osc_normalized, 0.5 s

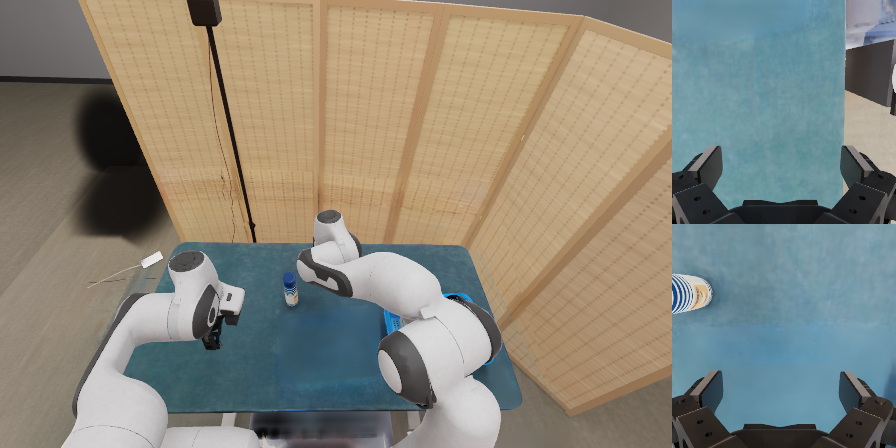R 530 3 219, 0 -1 -100, 15 -99 1, 85. L 297 292 298, 0 0 -100, -100 0 0, 85. Camera -85 -13 1155, 69 0 -72, 3 -100 3

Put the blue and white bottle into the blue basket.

[0.074, 0.350, 0.041, 0.003, -0.008, 0.005, -1.00, 0.000, 0.000, 0.000, 0.000, 0.000, 0.000, -1.00]
